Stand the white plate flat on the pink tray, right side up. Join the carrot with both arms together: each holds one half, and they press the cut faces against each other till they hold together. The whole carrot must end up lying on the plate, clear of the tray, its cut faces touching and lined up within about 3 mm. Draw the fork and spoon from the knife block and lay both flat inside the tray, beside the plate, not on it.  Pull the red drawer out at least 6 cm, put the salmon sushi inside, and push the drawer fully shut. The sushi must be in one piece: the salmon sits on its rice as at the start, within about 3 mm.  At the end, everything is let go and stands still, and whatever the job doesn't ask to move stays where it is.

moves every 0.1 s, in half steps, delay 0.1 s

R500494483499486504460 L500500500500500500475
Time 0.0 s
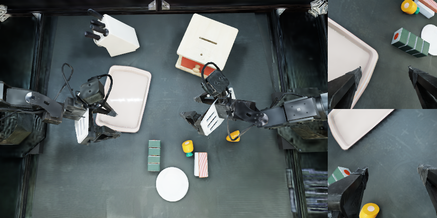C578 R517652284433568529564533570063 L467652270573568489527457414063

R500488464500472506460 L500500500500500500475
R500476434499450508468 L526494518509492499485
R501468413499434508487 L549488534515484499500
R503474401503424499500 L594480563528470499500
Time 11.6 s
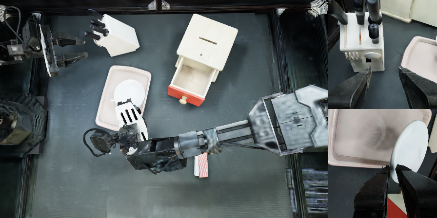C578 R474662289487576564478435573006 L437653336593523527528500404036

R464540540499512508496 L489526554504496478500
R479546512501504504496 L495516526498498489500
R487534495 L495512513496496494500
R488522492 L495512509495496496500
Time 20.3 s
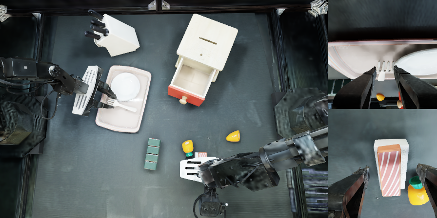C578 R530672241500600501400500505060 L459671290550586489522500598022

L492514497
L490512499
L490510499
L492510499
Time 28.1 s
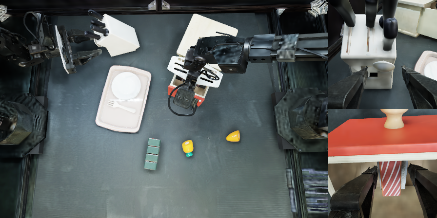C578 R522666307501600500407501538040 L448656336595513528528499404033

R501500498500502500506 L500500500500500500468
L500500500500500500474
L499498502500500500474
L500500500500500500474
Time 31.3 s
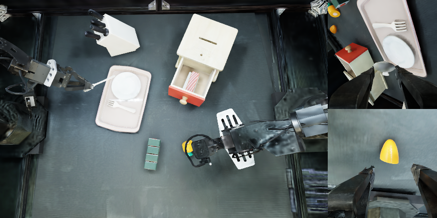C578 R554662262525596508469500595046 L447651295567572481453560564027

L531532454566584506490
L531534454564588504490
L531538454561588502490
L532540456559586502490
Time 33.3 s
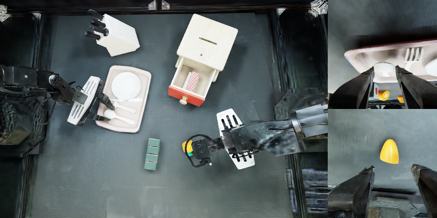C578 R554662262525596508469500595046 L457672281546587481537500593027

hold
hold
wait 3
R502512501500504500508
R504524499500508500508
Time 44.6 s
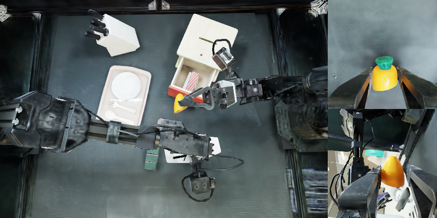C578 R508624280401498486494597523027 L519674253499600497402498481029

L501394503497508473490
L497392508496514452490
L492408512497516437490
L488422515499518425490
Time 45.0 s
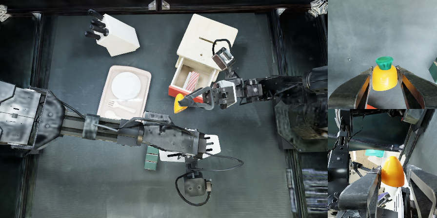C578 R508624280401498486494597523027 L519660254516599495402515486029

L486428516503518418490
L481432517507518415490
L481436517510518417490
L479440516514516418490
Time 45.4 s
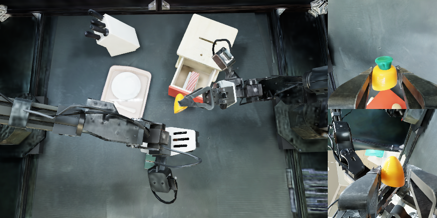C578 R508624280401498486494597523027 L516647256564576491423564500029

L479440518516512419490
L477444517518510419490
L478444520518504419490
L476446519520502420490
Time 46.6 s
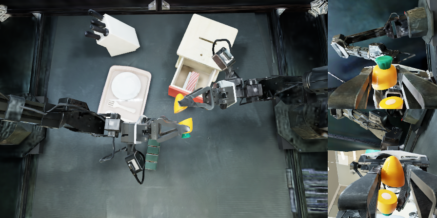C578 R508624280401498486494597523027 L515626264600494493507596526029

L503510497
L503510497
L503510497
L501508498
hold
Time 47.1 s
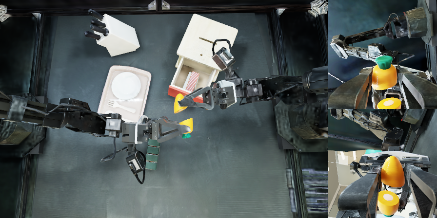C578 R508624280401498486494597523027 L515627264600494493507596526029

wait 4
R503502499 L499502502
R504502495 L499500504500498500490
R505502493500504500490 L497500509502496501490
R507502487 L495498513502494501490
R509506480 L494500517
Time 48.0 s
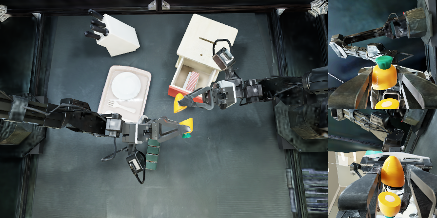C578 R507624279401497487494597523027 L515628264600494494507596526029

R511504481 L491498518
R512502483 L491498520
R514500486 L489498519
R512502485 L487498519
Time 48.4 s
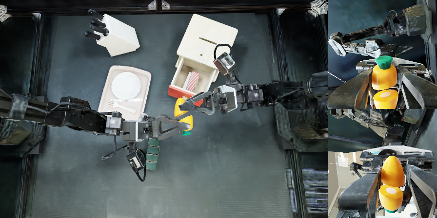C578 R508624277401497488495597523027 L515628266600495494507596527029

R510500484 L488498521
R509500486 L491496520
R509500486 L491496520
R509500486 L491494520
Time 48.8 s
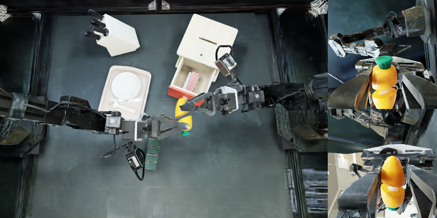C578 R508624277401497489495597522027 L515628266600495493507596527029

R507500487 L491494518
R507500486 L491494518
R505500491 L495496515
R505500493 L496498511
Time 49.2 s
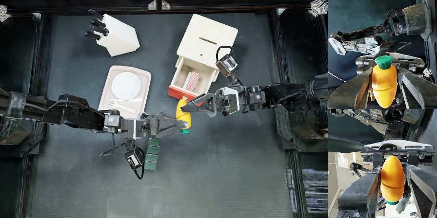C578 R509624277401497489495597523027 L514628267600495494507596527029

R505502493 L497500509
R502502494 L497500509
R503500492 L497500508
R503502492 L499500510
R503502492 L497500508
R503502492 L497500508
R503502492 L499500510
R503502492 L499500510
R503502492 L497500508
R502502494 L497502508
R502502494500498500519 L497502508
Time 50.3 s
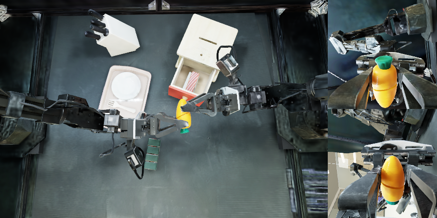C578 R509624277401497489494597523027 L514627267600494494507596527029

R502502494500498500519 L497502508
R502502494501498498513 L499502508
R497500508 L501498490
R497500508 L502498488
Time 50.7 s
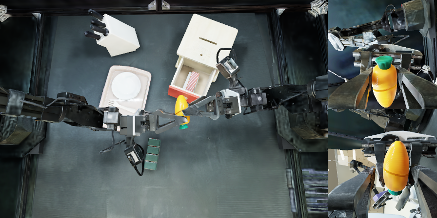C578 R510624275401498487495597523045 L514628270600495497506596526029

R497498508 L502498488
R497498508 L501498490
R520500509 L489498490
R541500510 L476498489498502499490
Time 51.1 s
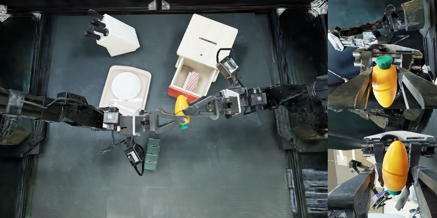C578 R510625275401498487495597523045 L513628270600495497506596526029

R552510516498504489500 L461508507477498517490
R550518520496506475500 L452518521458496534490
R531532520498508457500 L449530537443488546490
R512542519500512445500 L448538550438482548490
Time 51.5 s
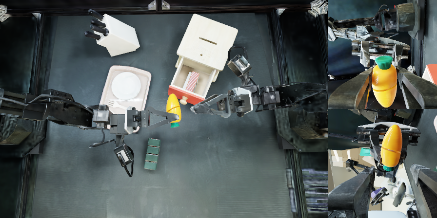C578 R518627276401511488508597522045 L506629272600510499491599505029

R497546520502516435500 L446544555436474549490
R488544517503518431500 L446548555436470549490
R484542516506524428500 L445552553436464549490
R484542516509528427500 L446552555436460549490
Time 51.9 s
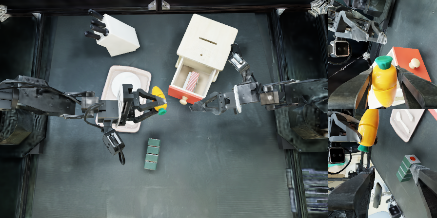C578 R518637280414550500549584521045 L497635282592539507466586462029

R485540514514534424500 L449552554438454548490
R486544516521540423500 L452546557441450547490
R487544519532546422500 L453548554440442549490
R489544519540552423500 L453548554442438549490
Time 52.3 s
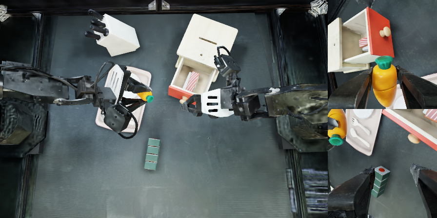C578 R516645283449583523586550511045 L487644291573568511465550421029

R489540519551558427500 L455552556451434555490
R490538518561564430500 L451562555451432559490
R490536518568568439500 L451566555453428562490
R491534518572568447500 L450568557456424563490
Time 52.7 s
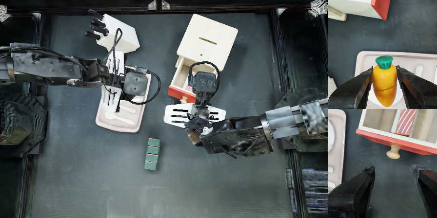C578 R515653286502579561599508486045 L478653300540591511495514401029

R502540535557552465500 L461568545466436554490
R514546551539536480500 L468568535476452543490
R523526574521518495500 L484566520487474525490
R530506595511512500500 L495566513493490513490
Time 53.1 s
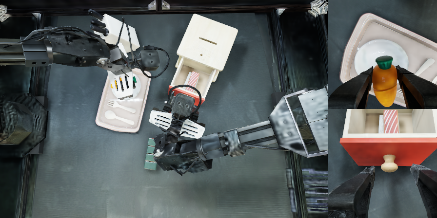C578 R516662292530559575594498465045 L471664306512599504527500404029

R539496605506508502500 L502550507498498506490
R538484607502506505500 L503538503
R540482603502504505500 L499526504
R537482598502504505500 L497516503
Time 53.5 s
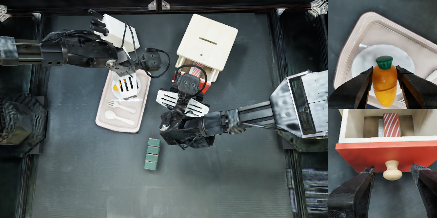C578 R523663308531558575593497463045 L472670307512599503528500404029

R528482576 L495512502
R522484557 L495510502
R513484536 L495510502
R510484527 L495510502
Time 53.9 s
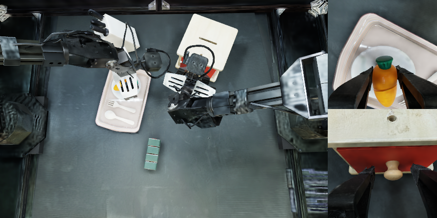C578 R527663318531558575593498463045 L472670307511599503528500404029

R507484517 L495508502
R505484515 L497506501
R504482512
R505484510
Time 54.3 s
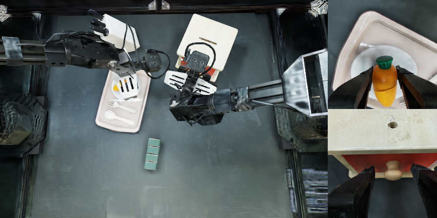C578 R527663319531558575593498463045 L472672307510599503528500404029

R505484510
R502484511
R505488510
R504492508
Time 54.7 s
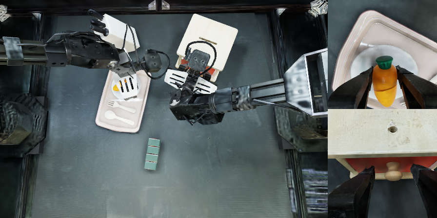C578 R527662319531558575593499463045 L471672307510599503528500404029

R502494505
R502496505
R502498505
R503500503
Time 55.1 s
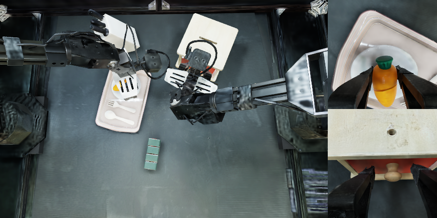C578 R527661320531558575593499462045 L471672307510599503528500404029

hold
hold
hold
R495492490 L502498501500500500517
R489482477 L502498501500500500517
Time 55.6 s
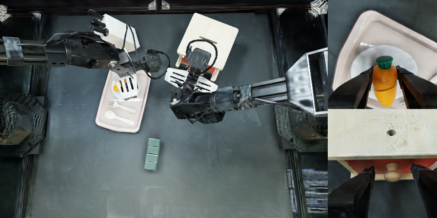C578 R528661320532558575592499462045 L472672307510599503528500404033

R490456456 L498482499500500500512
R489432435 L496466499
R513410433499494504500 L485426495
R537400437499492504500 L478392490
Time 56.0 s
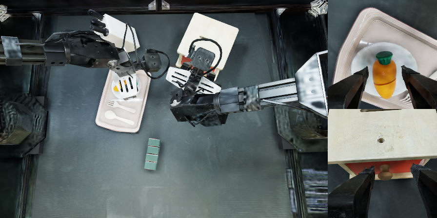C578 R529650315534557575591500459045 L470668306508600502528500404044

R544422454497494501500 L457372483
R534450465497494497500 L439372474502500494500
R516482474498494495500 L443404475
R502498477497492497500 L450440478499500502500
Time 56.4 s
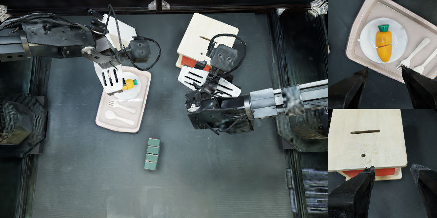C578 R536639311533557575591501459045 L464649304511599504528500404044

R495504479497492497500 L469476485
R492506480496492499500 L482494490
R490506481496492499500 L488502492
R491506482499492497500 L492502493
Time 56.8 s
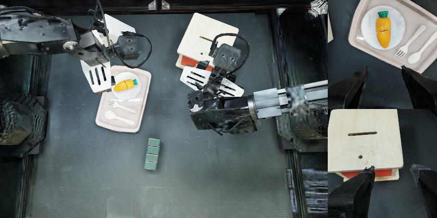C578 R537639310533557575591500459045 L460643303510599503528500404044

R493506485499494497500 L492502493
R495504490 L492502493
R497504497 L494502494
L497502497
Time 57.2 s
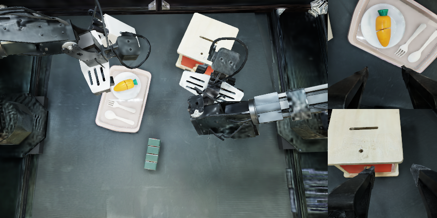C578 R536639308532558575592500462045 L459643303510599503528500404044

hold
hold
hold
hold
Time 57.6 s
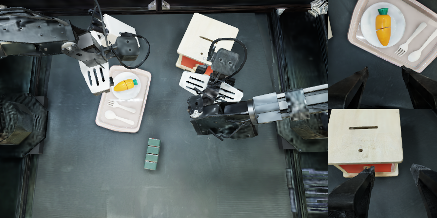C578 R536639308532557575592499462045 L459644303510599503528500404044

hold
hold
hold
hold
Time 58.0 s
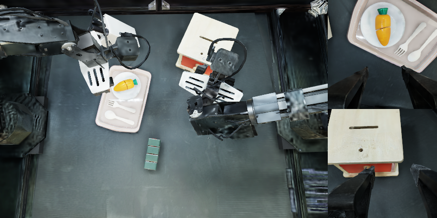C578 R536639308532557575592499462045 L459644302510599503528500404044

hold
hold
hold
hold
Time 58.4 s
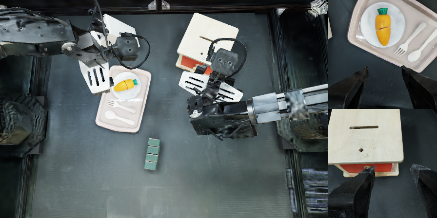C578 R536639308532557575592499462045 L459644302510599503528500404044

hold
hold
hold
hold
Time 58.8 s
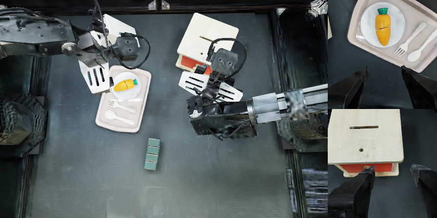C578 R536639308532558575592499462045 L459644302510599503528500404044

done
